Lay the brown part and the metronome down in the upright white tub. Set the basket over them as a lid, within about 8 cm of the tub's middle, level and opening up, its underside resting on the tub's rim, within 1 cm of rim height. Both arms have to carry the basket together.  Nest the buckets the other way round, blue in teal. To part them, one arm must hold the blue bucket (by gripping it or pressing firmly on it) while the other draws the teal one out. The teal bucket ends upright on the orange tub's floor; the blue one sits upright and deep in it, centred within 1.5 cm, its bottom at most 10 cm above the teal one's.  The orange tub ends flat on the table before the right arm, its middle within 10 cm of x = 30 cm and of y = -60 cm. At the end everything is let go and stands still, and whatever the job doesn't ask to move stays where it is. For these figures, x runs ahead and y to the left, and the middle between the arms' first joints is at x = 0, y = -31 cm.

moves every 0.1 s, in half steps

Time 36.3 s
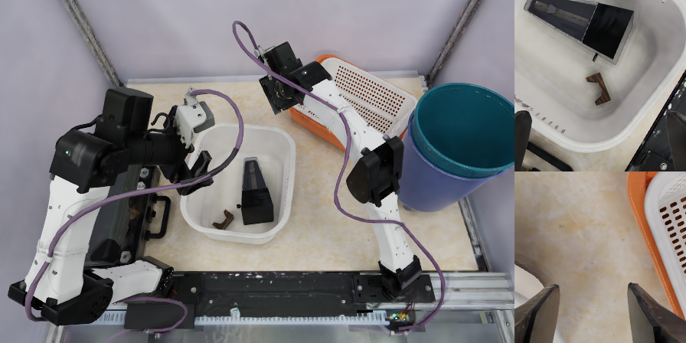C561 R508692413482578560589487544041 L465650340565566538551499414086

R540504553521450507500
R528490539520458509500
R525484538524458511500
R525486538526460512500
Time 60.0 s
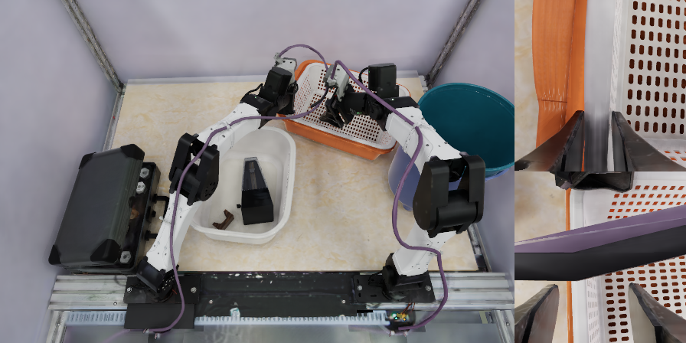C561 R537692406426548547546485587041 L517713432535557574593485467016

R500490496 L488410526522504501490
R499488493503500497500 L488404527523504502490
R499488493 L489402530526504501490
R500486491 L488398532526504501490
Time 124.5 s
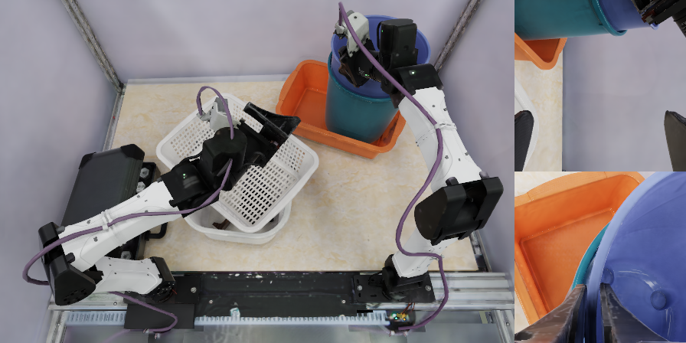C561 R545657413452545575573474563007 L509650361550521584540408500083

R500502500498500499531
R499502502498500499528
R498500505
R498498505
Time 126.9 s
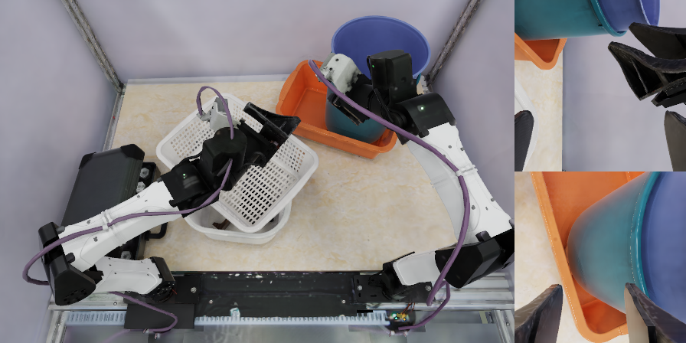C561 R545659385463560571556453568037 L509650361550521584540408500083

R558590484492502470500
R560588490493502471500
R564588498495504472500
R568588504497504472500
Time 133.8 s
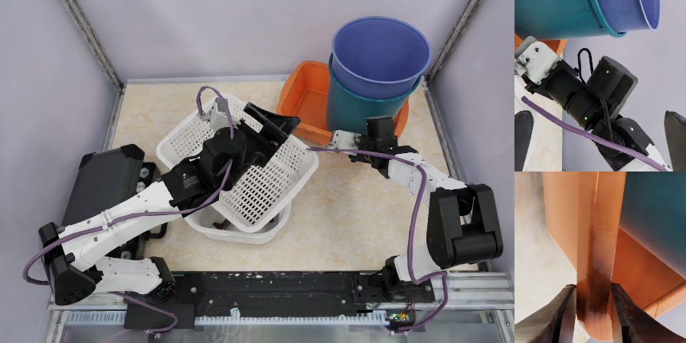C561 R578718389502577564522437574019 L509650361550521584540408500083

R543496425
R548496414
R551496407
R552496405
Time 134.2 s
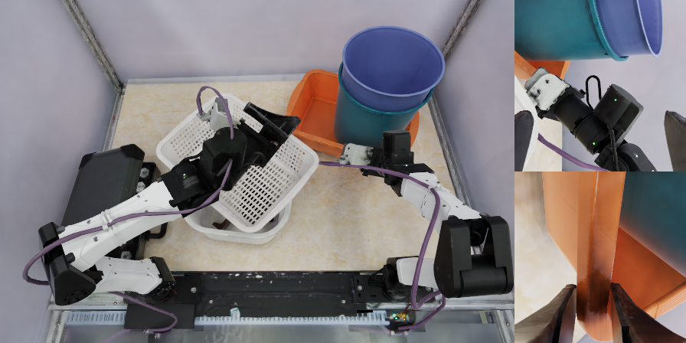C561 R584718379501576565522437574019 L509650361550521584540408500083

R537496429
R536496431
R534494430
R529494441
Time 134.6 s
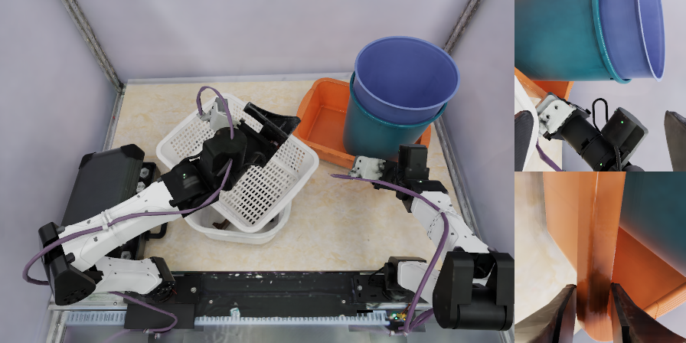C561 R590718369501577564522437575019 L509650361550521584540408500083

R528494429
R527494426
R520496441
R518496431
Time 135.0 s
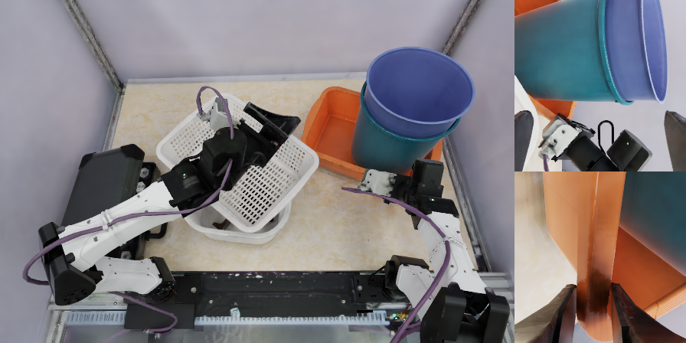C561 R595717357502577564524437574019 L509650361550521584540408500083

R512496431
R510496424
R508496420
R502496433
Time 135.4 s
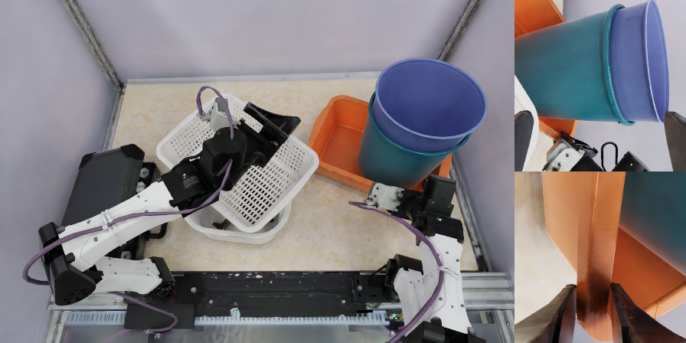C561 R597717346503576564526437573019 L509650361550521584540408500083

R497498444
R493500457498494499490
R491502465498494499490
R490502478498494499490
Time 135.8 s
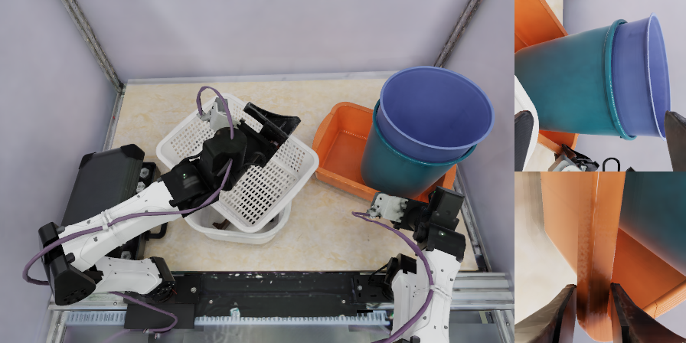C561 R598717340504576565527437573019 L509650361550521584540408500083

R492500488501492498490
R493498497501492498490
R494498499501492498490
R494498499501494498523
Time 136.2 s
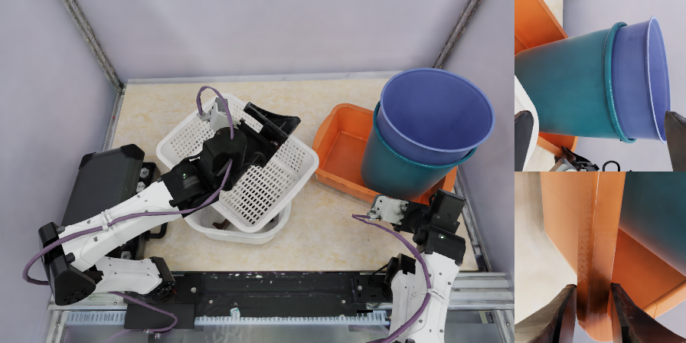C561 R598717339504576565526437573019 L509650361550521584540408500083

R494498499501494498523
R494498499501494498522
R494500499
R495504498
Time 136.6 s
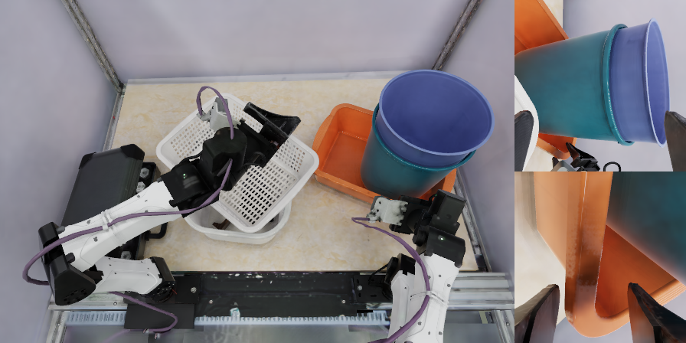C561 R598716339504575566522435573041 L509650361550521584540408500083

R495506496
R497504497
R495494487
R492482479
R489464466
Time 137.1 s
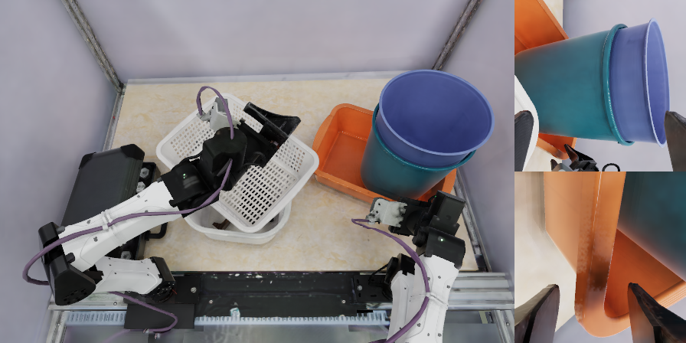C561 R596716338502576565523436574041 L509650361550521584540408500083

R488444459
R485432450
R481432439
R480456452495498502500
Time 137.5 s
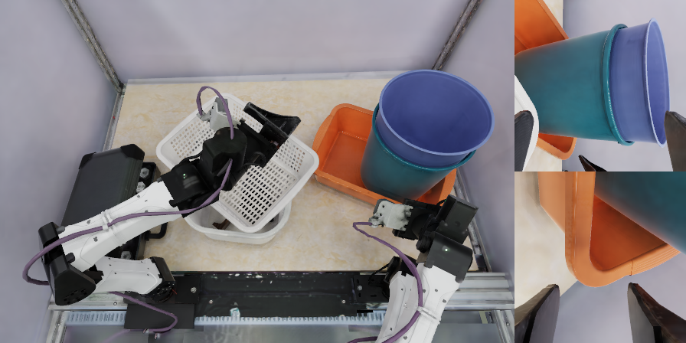C561 R596705332505574567524434571041 L509650361550521584540408500083

R482480468494496504500
R483502484494494504500
R489502491495494502500
R494496495
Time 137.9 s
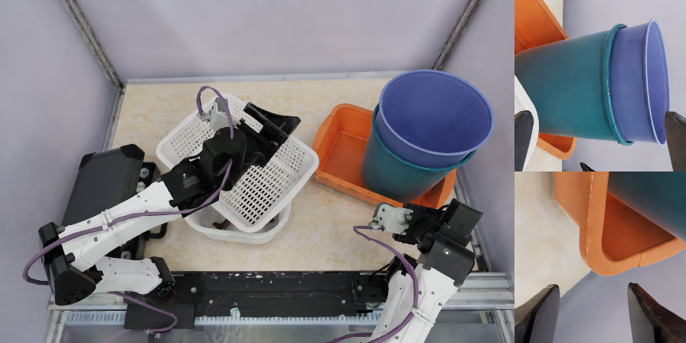C561 R594704329503576565524436573041 L509650361550521584540408500083

R497494497
R498492499
R500492500
R502496501
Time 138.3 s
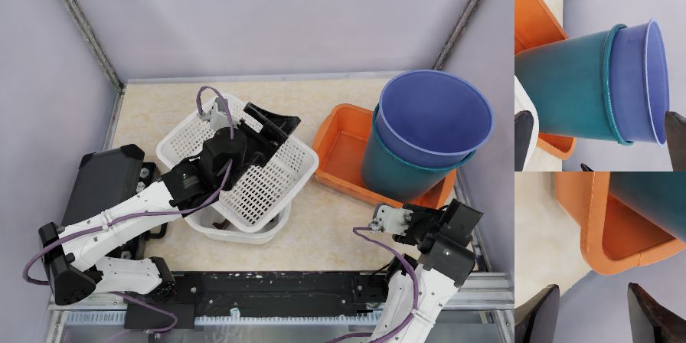C561 R594704328503576565523436573041 L509650361550521584540408500083

hold
hold
hold
hold
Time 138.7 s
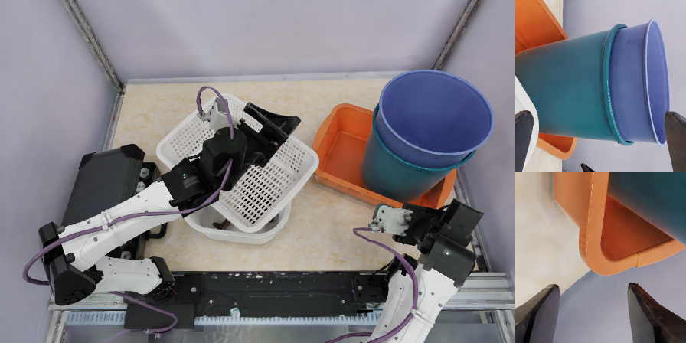C561 R594703328502576565523436573041 L509650361550521584540408500083

hold
hold
hold
hold
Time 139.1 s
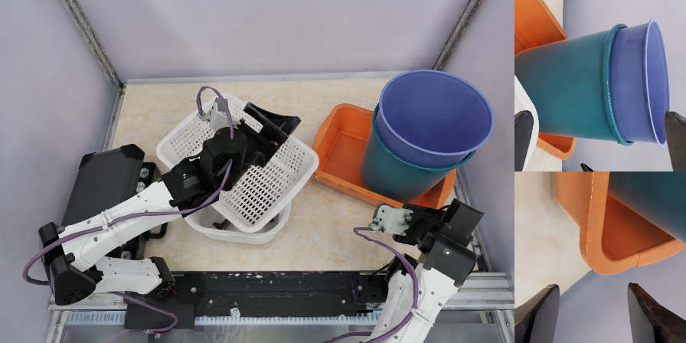C561 R594704328502576565523436574041 L509650361550521584540408500083

hold
hold
hold
hold
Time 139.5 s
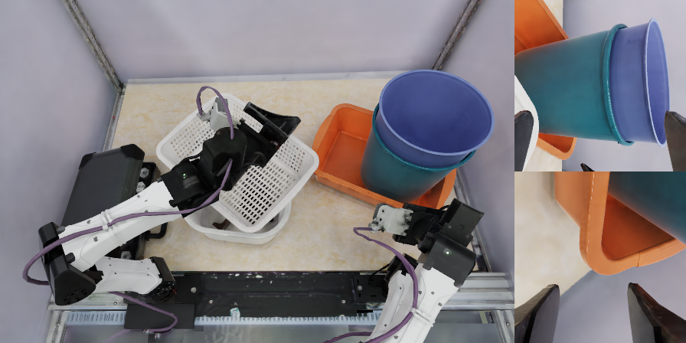C561 R594704328502576565523436574041 L509650361550521584540408500083

hold
hold
hold
hold
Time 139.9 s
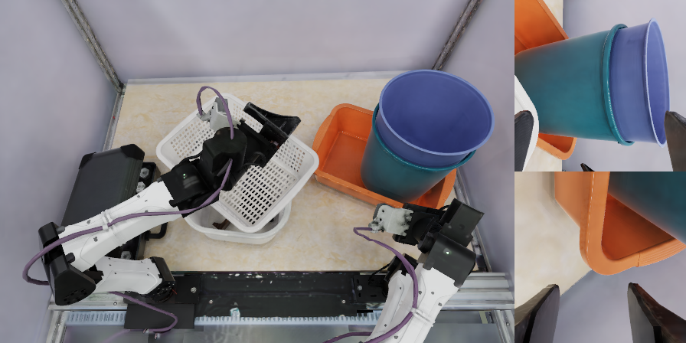C561 R594704328502576565523436574041 L509650361550521584540408500083

done
